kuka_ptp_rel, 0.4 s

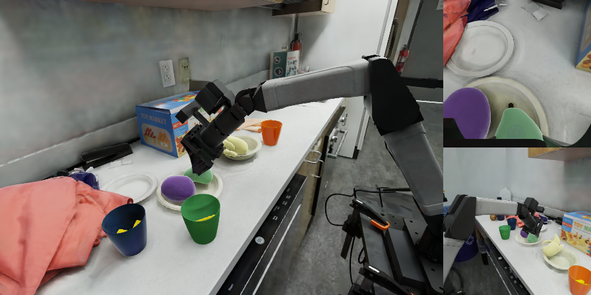R joints 1 124 110 -31 -4 -4, 561 25 45, 70 10 -70, 13 -99 -1, 52. Camera 288 473 374, 37 -81 -45, -92 -39 -5

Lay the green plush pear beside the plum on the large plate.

PTP_REL {A1 0.00, A2 -0.13, A3 -1.34, A4 1.37, A5 0.41, A6 0.39}
GRIP(73.7)
